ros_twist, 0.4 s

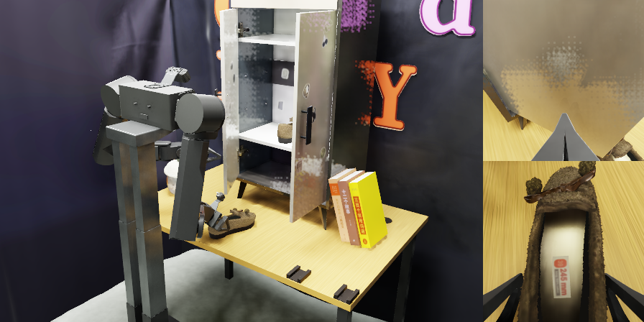R 269 -32 46, 70 -9 -71, -13 -99 0, 85. L 399 99 278, 78 -57 -26, -59 -81 0, 0. Camera -984 -1206 952, 72 61 -34, 65 -76 0

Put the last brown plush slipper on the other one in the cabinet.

right_twist: {linear: {x: 0.003, y: 0.000, z: 0.001}, angular: {x: 0.01, y: -0.01, z: -0.02}}
right_gripper: {position: 0.031}
left_twist: {linear: {x: 0.000, y: 0.000, z: 0.000}, angular: {x: 0.00, y: 0.00, z: 0.00}}
left_gripper: {position: 0.000}
